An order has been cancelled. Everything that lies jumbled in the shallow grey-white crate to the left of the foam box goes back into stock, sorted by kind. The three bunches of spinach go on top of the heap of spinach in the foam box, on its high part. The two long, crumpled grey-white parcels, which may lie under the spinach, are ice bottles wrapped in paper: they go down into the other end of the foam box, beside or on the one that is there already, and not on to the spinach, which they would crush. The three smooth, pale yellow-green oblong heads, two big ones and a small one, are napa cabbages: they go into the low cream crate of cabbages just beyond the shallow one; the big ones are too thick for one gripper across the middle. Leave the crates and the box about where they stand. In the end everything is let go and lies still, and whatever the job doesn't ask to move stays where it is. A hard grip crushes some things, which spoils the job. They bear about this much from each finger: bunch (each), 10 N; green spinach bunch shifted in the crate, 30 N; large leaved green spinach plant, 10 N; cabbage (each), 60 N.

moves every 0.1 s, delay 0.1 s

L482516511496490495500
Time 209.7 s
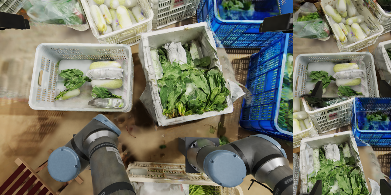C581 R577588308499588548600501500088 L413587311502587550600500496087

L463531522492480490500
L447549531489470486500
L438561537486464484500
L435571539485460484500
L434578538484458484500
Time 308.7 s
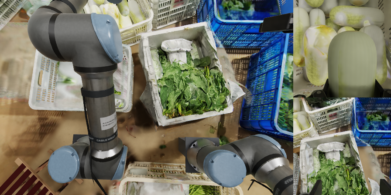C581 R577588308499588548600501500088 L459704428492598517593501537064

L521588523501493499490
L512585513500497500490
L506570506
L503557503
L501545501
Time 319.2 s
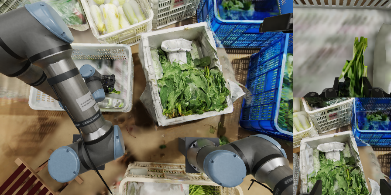C581 R577588308499588548600501500088 L429762307512599492498492400039

L500434501
L500431501
L500429500
L500428500
L500445500
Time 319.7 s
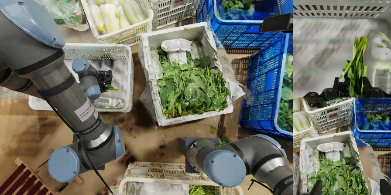C581 R577588308499588548600501500088 L429743308512599492498492400039

L500462500
L500478500
L500489500
L500495500
hold
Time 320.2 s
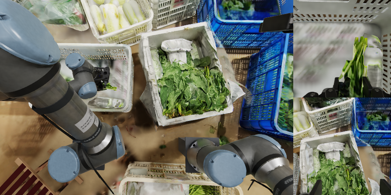C581 R577588308499588548600501500088 L429731308512599492498493400039

L500502500
L500504500
L500504501
L500504500
L500503500
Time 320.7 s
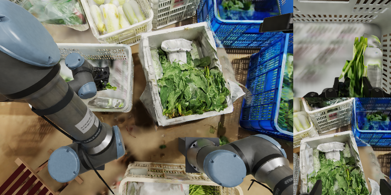C581 R577588308499588548600501500088 L429730308512599493498493400039

hold
hold
hold
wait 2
L500475500
L500452500
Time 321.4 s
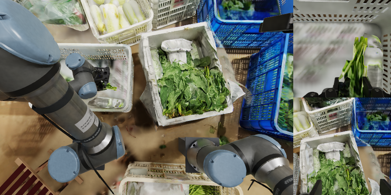C581 R577588308499588548600501500088 L429731308512599492498493400039

L501429500
L503415499
L513411496
L523410495
L530426494499491500500
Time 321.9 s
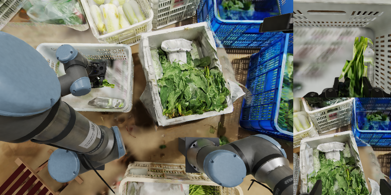C581 R577588308499588548600501500088 L430711308512599492498493400039

L535441493498482500500
L539458493498475500500
L542470493497469501500
L547479493497467501500
L551486492497466501500
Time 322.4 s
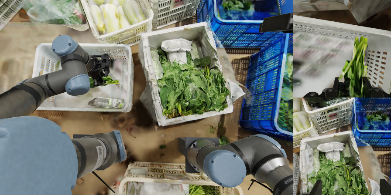C581 R577588308499588548600501500088 L440694306513599493516491402039

L555491491497465500500
L559495490497465500500
L561498489497465500500
L562499489497464500500
L562500489497464500500
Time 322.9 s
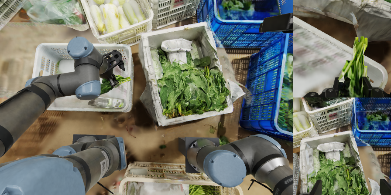C581 R577588308499588548600501500088 L457692304515599495550488414039

L562500489496464500500
L562501489496465500500
L562501489496465500500
L563500490497465500500
L563500490497465500500
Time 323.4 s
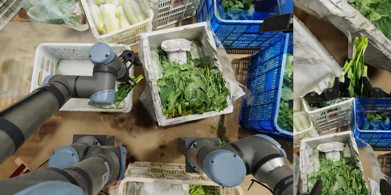C581 R577588308499588548600501500088 L475691300516599497578485439039

L563500490497464500500
L563500490497464500500
L563500490496464500500
L562500490496465500500
L561502490496465500500
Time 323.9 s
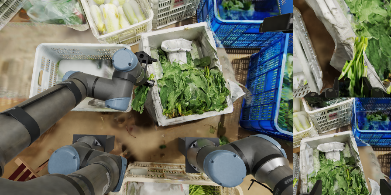C581 R577588308499588548600501500088 L494691297517599500595484472039

L561503490497465500500
L558507491497465500500
L555511492497464501500
L549517492497465501500
L545522493497466501500
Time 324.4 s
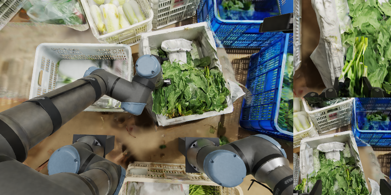C581 R577588308499588548600501500088 L512693295516599502598484508039

L541538493498474500500
L538552494498483500500
L528556495499490500500
L519555497500495500500
L511548498
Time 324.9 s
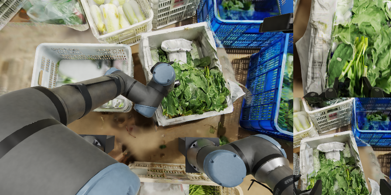C581 R577588308499588548600501500088 L523704293515599503593485533039

L505540499
L502528499
L501518499
L500510499
L500506499
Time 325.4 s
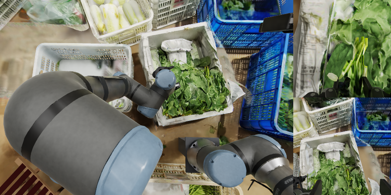C581 R577588308499588548600501500088 L525715293515599504593485534039

L500503499
L500502499
hold
hold
hold
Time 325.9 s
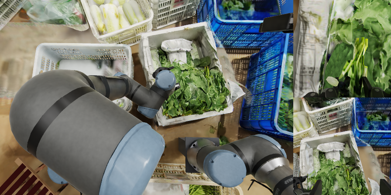C581 R577588308499588548600501500088 L526716292515599504593485534039

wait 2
L500500500499500500516
L500499500499500500516
L500499500499500500516
L500499501500500500516
L500499502
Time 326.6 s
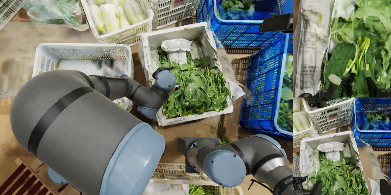C581 R577588308499588548600501500088 L525716292514599503593485534053

L500498502
L500499502
L500499502
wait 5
L494474498
L489448498
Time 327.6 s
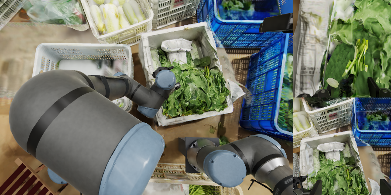C581 R577588308499588548600501500088 L525716293515599504593485534055

L472431500498497501500
L457424502497494502500
L439437506493484505500
L425452510489475508500
L412474515486468510500
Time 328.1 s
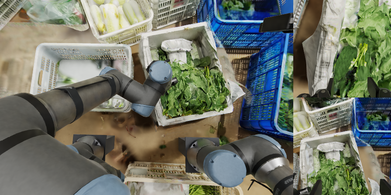C581 R577588308499588548600501500088 L516697294513599503591487539055

L402490518484464512500
L397503521483462513500
L394510522483462513500
L393513524483462513500
L392515524483461513500
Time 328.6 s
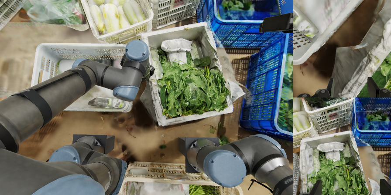C581 R577588308499588548600501500088 L488694300502599490571506570055

L392518523483461513500
L392520522483460513500
L399528517482460513500
L405535511482459514500
L418551501485467511500
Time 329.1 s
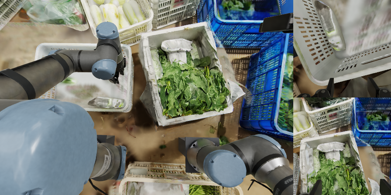C581 R577588308499588548600501500088 L456700308496596472536527589055

L428566491489476508500
L447581479493485505500
L462591470496492503500
L476598461498496501500
L486601457
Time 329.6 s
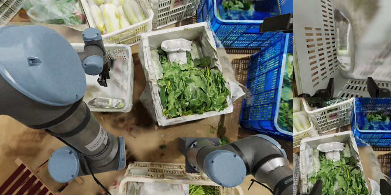C581 R577588308499588548600501500088 L436719306496592461511539592055

L493578465
L497553474
L499530483
L500515490
L500508494
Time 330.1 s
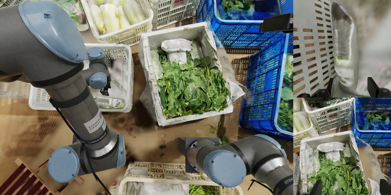C581 R577588308499588548600501500088 L433740297497592461510539592055

L500504496
L500502497
L500501498
L500499499
hold
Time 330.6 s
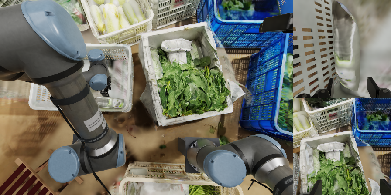C581 R577588308499588548600501500088 L433742296497592461510539591055

hold
hold
hold
hold
hold
hold
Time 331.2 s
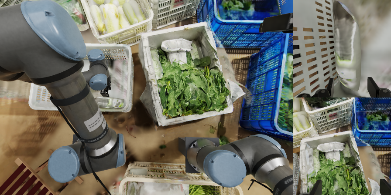C581 R577588308499588548600501500088 L433742296497592461510540591055

hold
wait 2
L492517494500500500532
L483534488500500500532
L477550481500500500532
L473561476500500500532
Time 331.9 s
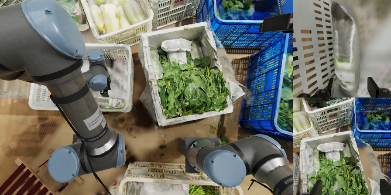C581 R577588308499588548600501500088 L431745296497592461510539592062

L477562474500500500518
L482561474
L488551477
L493543480
L496534485
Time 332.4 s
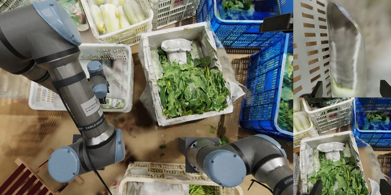C581 R577588308499588548600501500088 L425762289497592461510539592087

L498528487
L499525489
L499523490
L499523491
L500523492
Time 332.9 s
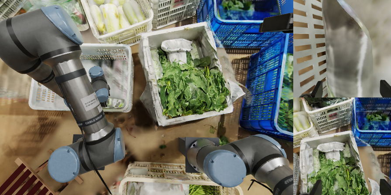C581 R577588308499588548600501500088 L424770285497592461510539592087

L500517494
L500512496
L500507497
L500504498
L500503498
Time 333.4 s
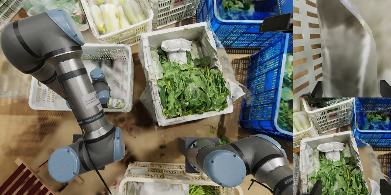C581 R577588308499588548600501500088 L424775284497592461510539592087

L500502499
hold
hold
hold
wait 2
L500499500500500500463
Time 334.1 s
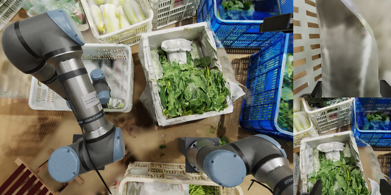C581 R577588308499588548600501500088 L424776284497592461510539592087

L500498500500500500463
L500498500500500500463
hold
L501496501501500500467
L501494500501500500469
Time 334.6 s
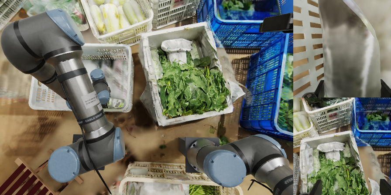C581 R577588308499588548600501500088 L424775283497592461510540591081

L500495500501500500469
L500496500501500500469
L500498500
hold
hold
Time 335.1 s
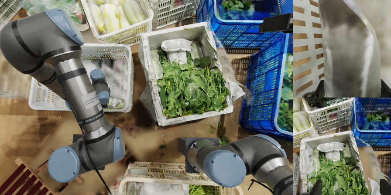C581 R577588308499588548600501500088 L424774283497592461510539592080

hold
L501495502
L501490504
L501482508
L501475511
L502461516
L502449521
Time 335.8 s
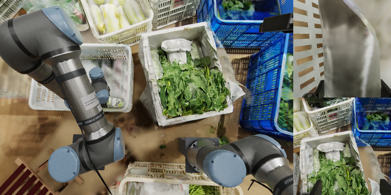C581 R577588308499588548600501500088 L424770285497592462510538592080

L503437526
L503428530
L503442523
L503459516
L502476509
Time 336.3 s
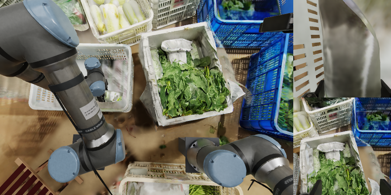C581 R577588308499588548600501500088 L425753292497592462510538592080

L502488504
L501495502
L501498501
hold
hold
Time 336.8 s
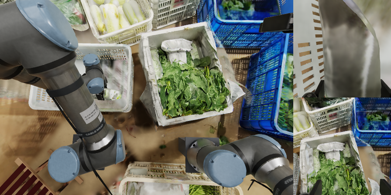C581 R577588308499588548600501500088 L425748293497592461510539592080

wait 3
L500477509
L501454519
L501431526500504500490
L502416531500509500490
L501407531500518500490
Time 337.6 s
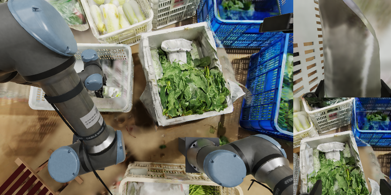C581 R577588308499588548600501500088 L425740297496592461511539592080

L501403530500527499490
L502404528500533499490
L504406526500537499490
L512416526500539499490
L520424526500539499490
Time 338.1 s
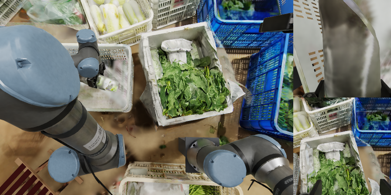C581 R577588308499588548600501500088 L426712306487592464535538585080

L530438526500540499490
L539450526500540499490
L549463526500540500490
L558473527500540500490
L566483528500540500490
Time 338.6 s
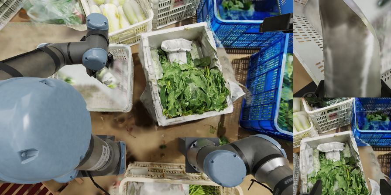C581 R577588308499588548600501500088 L436694314475593472567538564080

L572489528500541499490
L575495528500541499490
L577498528500541499490
L578499528500540499490
L579500528500540499490
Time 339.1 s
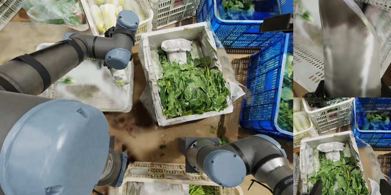C581 R577588308499588548600501500088 L457691323466593485588537531080

L580500528500540499490
L580500529500540499490
L580500529501541499490
L580500529501541499490
L580500528501541499490
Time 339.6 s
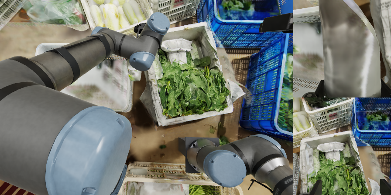C581 R577588308499588548600501500088 L481691331464593500593535493080

L580500528500541500490
L580500528500540500490
L580500528500540500490
L580500529500540499490
L580501529501540499490
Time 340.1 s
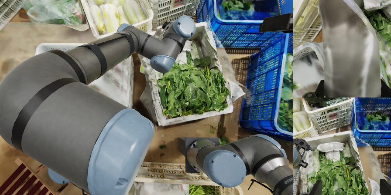C581 R577588308499588548600501500088 L505691340468594514582535455080

L583502530501540499490
L586503530501540499490
L582508529500541499490
L577513528500541499490
L565529527500539499490
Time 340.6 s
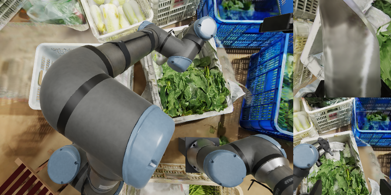C581 R577588308499588548600501500088 L529692348478594526557534425080

L555543525500537499490
L537563523501532500490
L522579520501526500490
L511591518501518500490
L503597516500511500490
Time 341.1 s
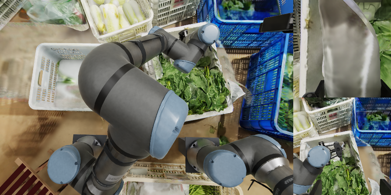C581 R577588308499588548600501500088 L544706355490594532527534410080

L498591515500506500490
L497582513
L497566510
L497552508
L497541507
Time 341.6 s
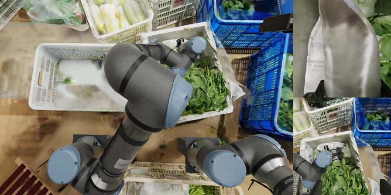C581 R577588308499588548600501500088 L545731359492594533521534408080

L497533506
L498523505
L498515503
L498509502
L498505502
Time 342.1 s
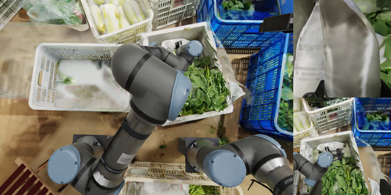C581 R577588308499588548600501500088 L545740361492594533520534408080

L499503501
L499502501
hold
hold
hold
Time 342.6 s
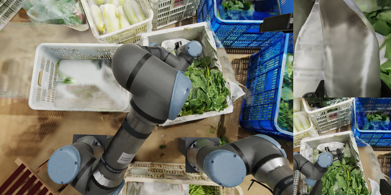C581 R577588308499588548600501500088 L544741361492594533521534408080

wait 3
L500499500500500500514
L500499500500500500507
L500499500500500500507
L500499500500500500507
L500499500500500500507
